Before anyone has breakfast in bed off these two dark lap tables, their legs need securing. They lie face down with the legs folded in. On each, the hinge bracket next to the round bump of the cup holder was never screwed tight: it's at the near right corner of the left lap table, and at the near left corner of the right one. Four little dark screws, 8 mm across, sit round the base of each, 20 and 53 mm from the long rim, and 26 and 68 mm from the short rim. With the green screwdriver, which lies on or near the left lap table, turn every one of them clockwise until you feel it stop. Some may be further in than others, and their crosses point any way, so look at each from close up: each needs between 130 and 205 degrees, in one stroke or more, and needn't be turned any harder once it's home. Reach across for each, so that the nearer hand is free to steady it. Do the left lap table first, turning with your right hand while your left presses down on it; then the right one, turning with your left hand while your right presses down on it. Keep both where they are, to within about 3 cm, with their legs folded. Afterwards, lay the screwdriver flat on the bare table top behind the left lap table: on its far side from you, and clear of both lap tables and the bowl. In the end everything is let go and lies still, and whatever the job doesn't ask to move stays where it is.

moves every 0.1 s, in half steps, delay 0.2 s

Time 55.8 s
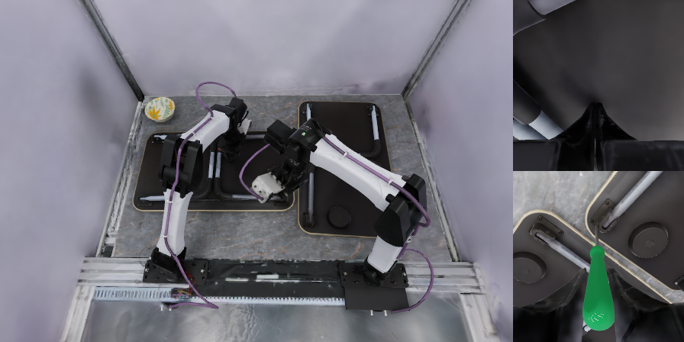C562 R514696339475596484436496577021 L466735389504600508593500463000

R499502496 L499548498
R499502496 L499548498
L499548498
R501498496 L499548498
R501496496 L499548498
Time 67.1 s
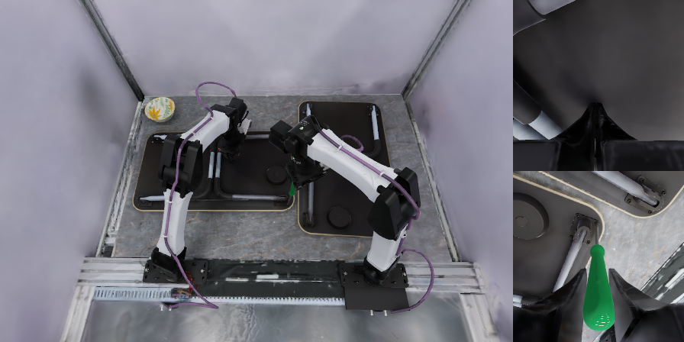C562 R524700345521598507537498407021 L466735389504600508593500463000

L499542498
L499542498
R503486503500494500490 L499542498
R506472507501486502490 L499542498
R509460508501482502490 L499542498
R508450506501480502490 L499542498
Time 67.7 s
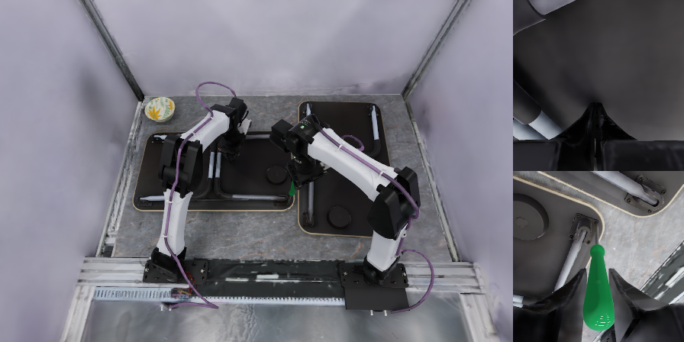C562 R524700345520598506538498407021 L466735389504600508593500463000

R501442504508456500490 L499542498
R501444504515434496490 L499544498
R498452507522400491490 L499546498
R493450512530374489490 L499546498
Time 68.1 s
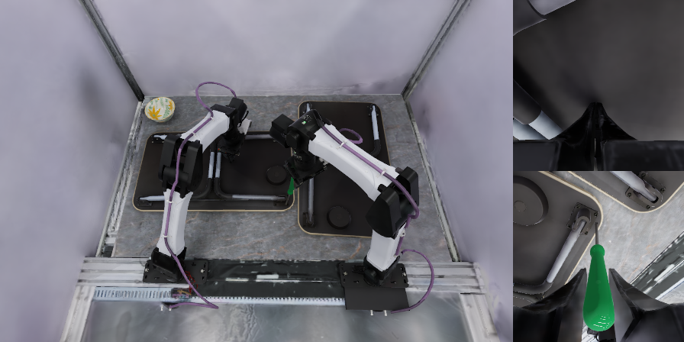C562 R522697345517598506550497413021 L466735389504600508593500463000

R488444522536354494490 L499548498
R488442529539344497490 L499548498
R495446533537340498490 L499550498
R493452533532338497490 L499550498
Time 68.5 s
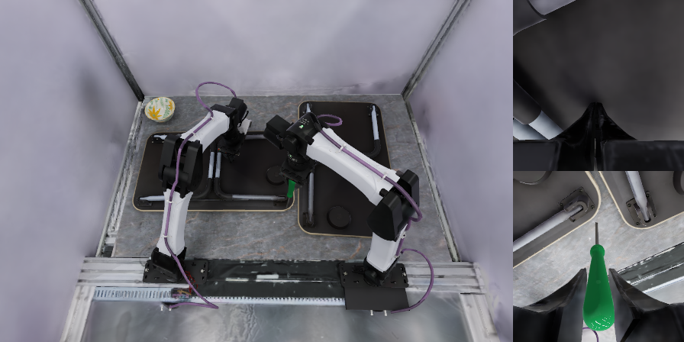C562 R519695344510598517589499454021 L466735389504600508593500463000

R487458533529336500490 L499550498
R482462532525336501490 L499550498
R484464532524336503490 L499550498
R484464530523336508490 L498550499
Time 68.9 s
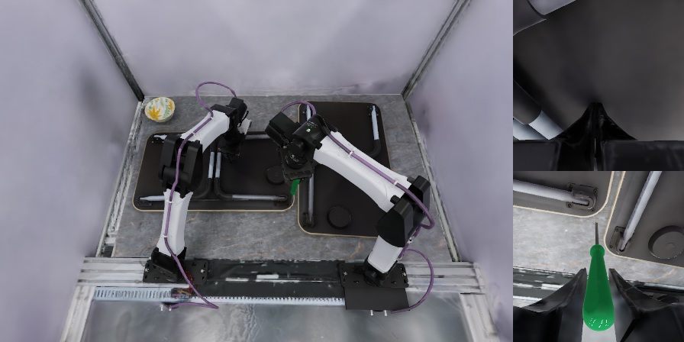C562 R518692345493597523596500528021 L466735389504600508593500463000

R484466532521336508490 L499550498
R484468532522336510490 L499552498
R479470529519334509490 L499550498
R481476526517334508490 L499550498
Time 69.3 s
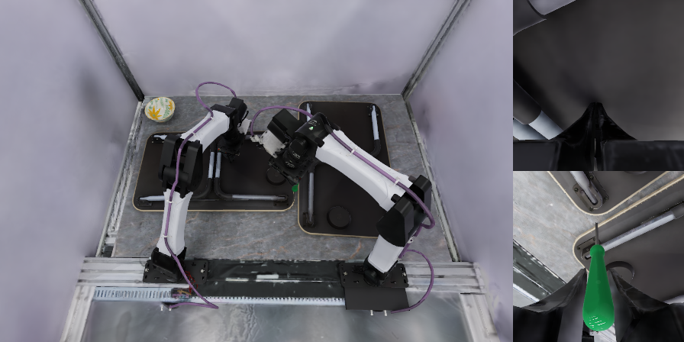C562 R517692346477597512550502587021 L466735389504600508593500463000

R485484521514380506490 L499550498
R493488512512424505490 L499550498
R498486507510462505490 L499550498
R498484509510482507490 L499550498
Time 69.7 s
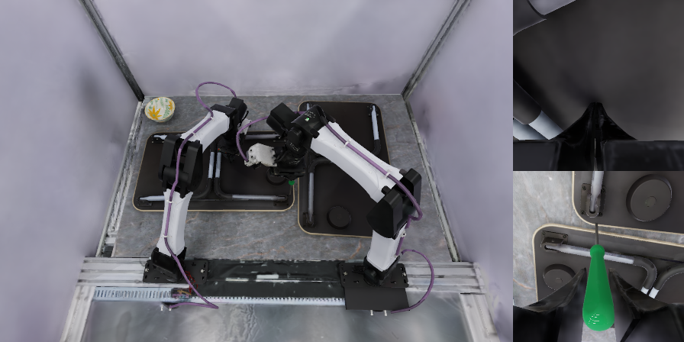C562 R515692348471596495483501599021 L466735389504600508593500463000

R498492509510492505490 L499550498
R498500507508496506490 L499550498
R496504509508498506490 L499550498
R493500512510500507490 L499550498
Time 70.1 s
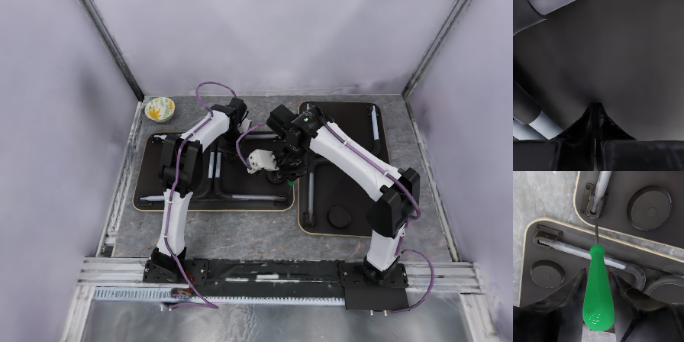C562 R515694348472596491471501596021 L466735389504600508593500463000

R489496514513500509490 L499550498
R489496514513500509490 L499550498
R491488513514500511490 L499550498
R492478515514502511490 L499550498
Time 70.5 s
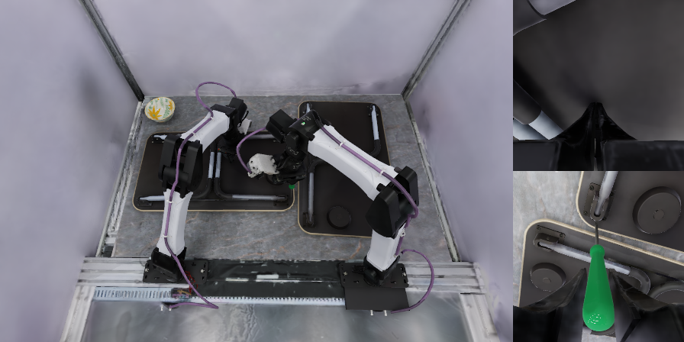C562 R515699347474596489471503596021 L466735389504600508593500463000

R492472515514502511490 L499550498
R491468513514500511490 L499550498
R493468512513500509490 L499550498
R495468510513500509490 L499550498
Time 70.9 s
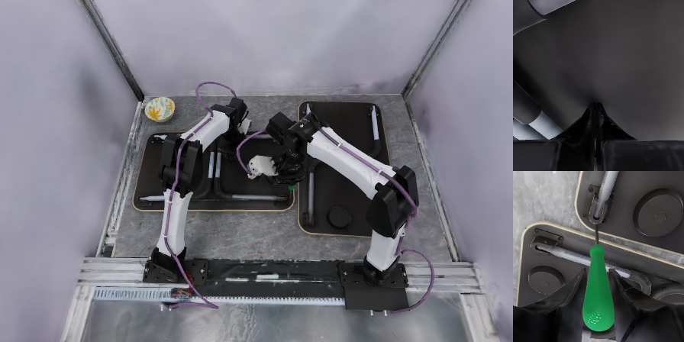C562 R515701347473596489471502596021 L466735389504600508593500463000

R495468510513500509490 L499550498
R496472509510500507490 L499550498
R498482507507500504490 L499550498
R499496504 L499550498
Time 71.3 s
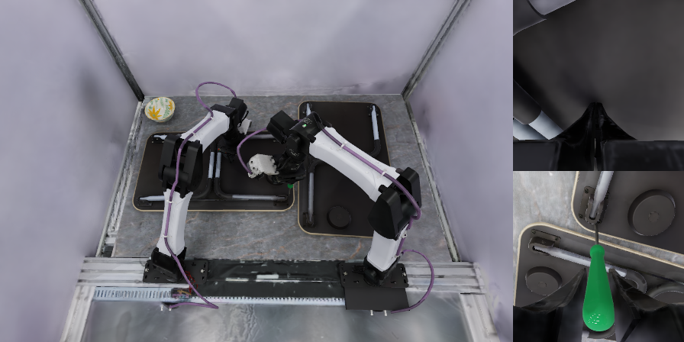C562 R515698348470595493471498596021 L466735389504600508593500463000

R499504504 L499550498
R499504504 L499550498
R499504504 L499550498
R501504504 L499550498
R501504504 L499550498
R501504504 L498550499
R499504504 L499550498
R499504502 L499550498
R499502502 L499550498
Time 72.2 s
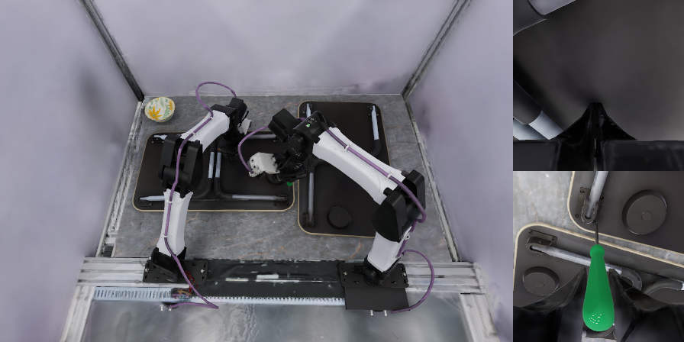C562 R514696348469595495471495595021 L466735389504600508593500463000

L499550498
L499550498
L499550498
L499550498
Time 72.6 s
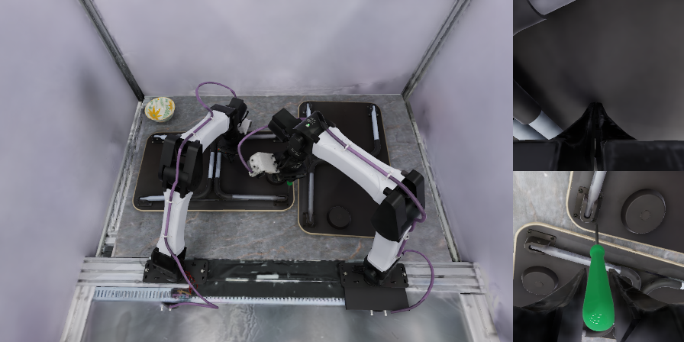C562 R514696349469595495471495595021 L466735389504600508593500463000

L499550498
L499550498
L499550498
R499506498498500499490 L499550498
R499512496 L499550498
R499514496495500497490 L499550498
R499516496495500497490 L499550498
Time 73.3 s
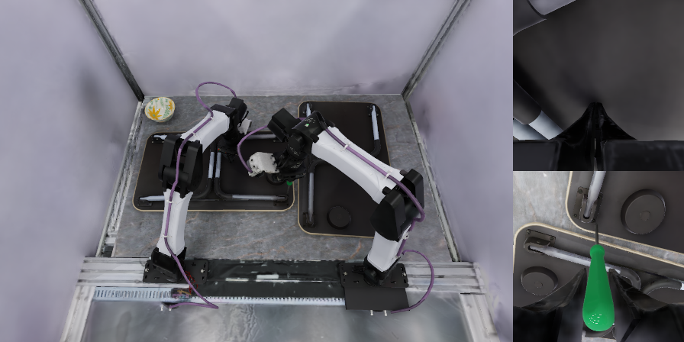C562 R514696349469595495471495595021 L466735389504600508593500463000

R499520498494500495490 L499550498
R499522498494500495490 L499550498
R499516498 L499550498
R501508498 L499550498
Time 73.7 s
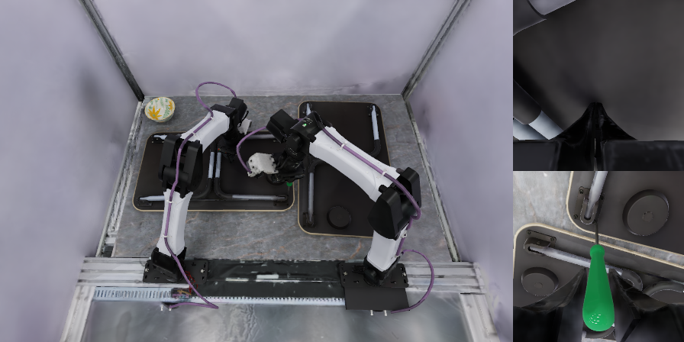C562 R514699349471595493471498596021 L466735389503600508593500463000

R501508498 L499550498
R501508498 L499550498
R501508498 L499550498
R501508498 L499550498
R501508498 L499550498
R501508498 L499550498
R501508498 L499550498
R501508498 L499550498
R501508498 L499550498
R501508498 L499550498
R501492496501500502490 L499550498
R503478495506500505490 L499550498
R503478495506500505490 L499550498
R503478495506500505490 L499550498
R503478495504500505490 L499550498
R503478495504500505490 L499550498
R503480495504500505490 L499550498
R501480496504500505490 L499550498
R501482498 L499550498
R499488498 L499550498
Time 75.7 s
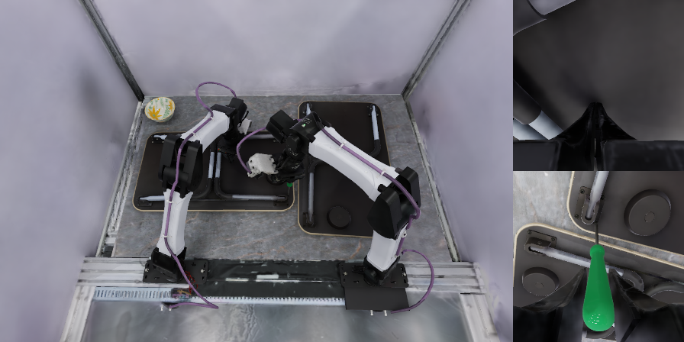C562 R514699349471595493471498596021 L466735389503600508593500463000

L499550498
L499550498
L499550498
L499550498
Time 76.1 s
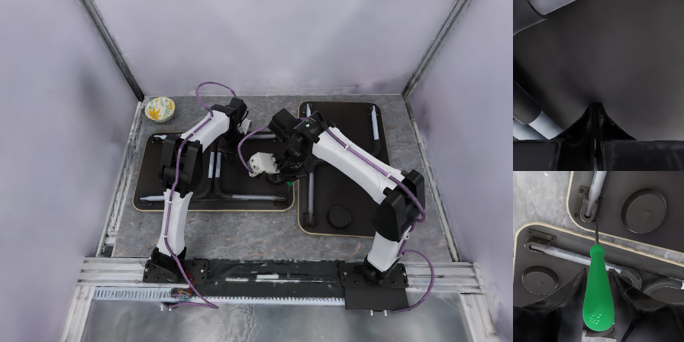C562 R515696348469595495471495595021 L466735389503600508593500463000

L499550498
L499550498
L499550498
L499550498
L499550498
R496508499 L499550498
R493512498497498497490 L499550498
R495514497 L499550498
R494520500496498495490 L499550498
R494524500494500493490 L499550498
R494528500494500493490 L499550498
R494524500494498495490 L499550498
R496516499 L499550498
R495512497 L499550498
R495512497 L499550498
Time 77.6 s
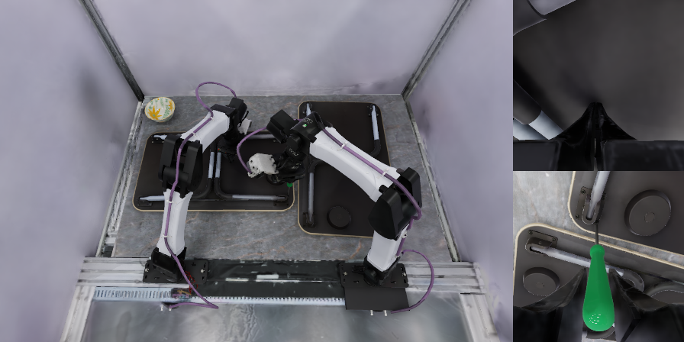C562 R514698349470595493471498596021 L466735389503600508593500463000

R496512499 L499550498
R496512499 L499550498
R496510499 L499550498
R496508499 L499550498
R497504497 L499550498
L499550498
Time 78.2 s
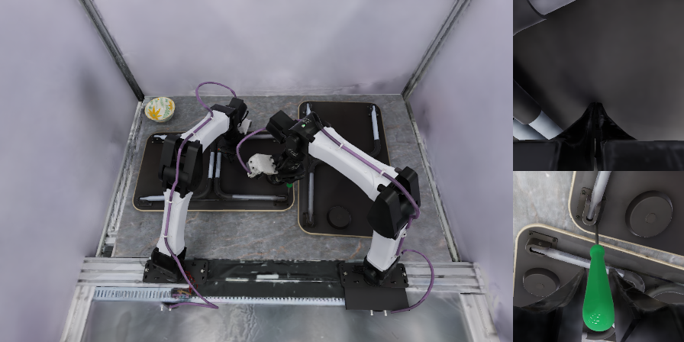C562 R514699349471595492470499596021 L466735389503600508593500463000

L498550499
L499550498
L499550498
R499502498 L499550498
L499550498
L498550499
L499550498
R500510500500504500490 L499550498
R500512500500508500490 L498550499
R501516502498518501490 L499550498
R501516502498528501490 L499550498
R501516504498542501490 L499550498
R502516506496552501490 L499550498
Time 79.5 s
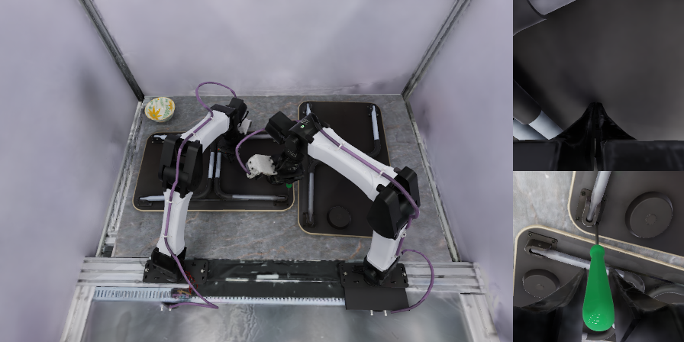C562 R514700349471595493471498596021 L466735389503600508593500463000

R504514505496560501490 L499550498
R504514505494564502490 L499550498
R504514505494566502490 L499550498
R506514505494566502490 L499550498
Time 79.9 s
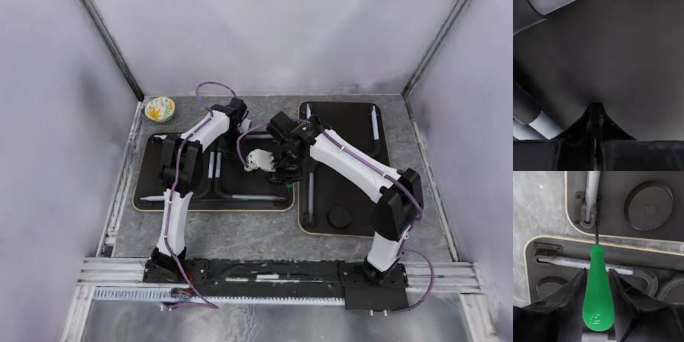C562 R514700349470595498488498599021 L466735389503600508593500463000

R505514503494552502490 L499550498
R504516501494536502490 L498550499
R504516501496522499490 L499550498
R504516499496516499490 L499550498
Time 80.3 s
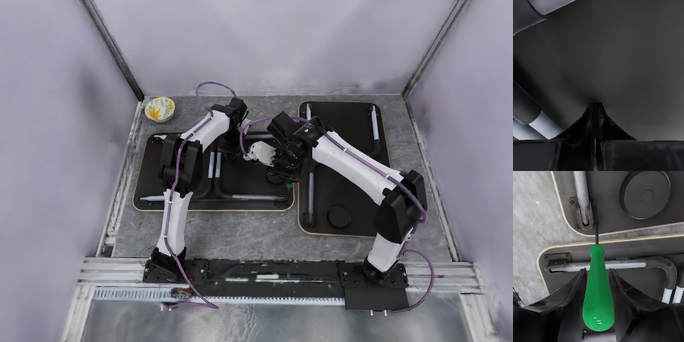C562 R514700350469595506514498599021 L466735389503600508593500463000

R500500500500500500490 L499550498
L498550499
L499550498
L499550498
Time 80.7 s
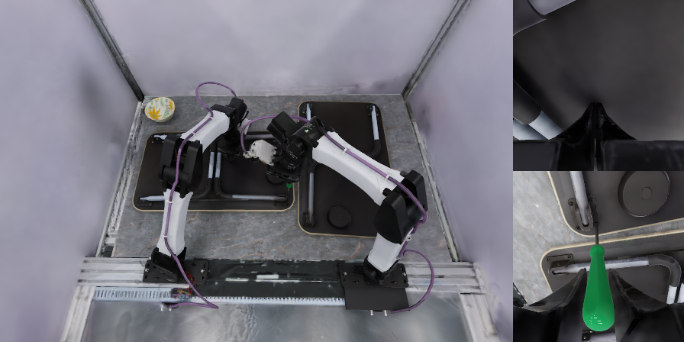C562 R514700350469595508519498598021 L466735389503600508593500463000

L499550498
L499550498
L499550498
L499550498
L499550498
L499550498
L499550498
L499550498
R501500502498518501490 L499550498
R503502503498534501490 L499550498
R503504503499548502490 L499550498
R504506505499560502490 L499550498
R504508505499564502490 L498550499
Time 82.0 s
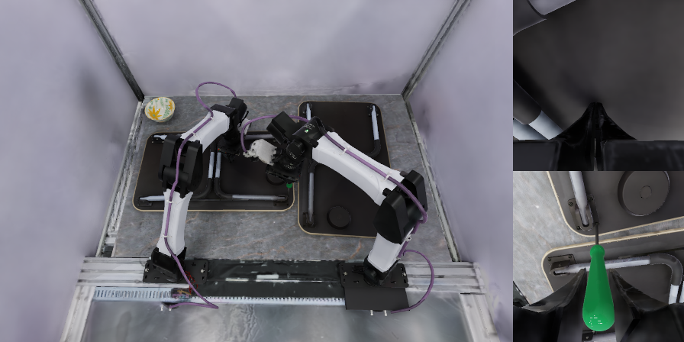C562 R514700351470595509523498597021 L466735389503600508593500463000

R504508505499566502490 L499550498
R503508503498568501490 L499550498
R505510503498568501490 L499550498
R504510501498568501490 L499550498
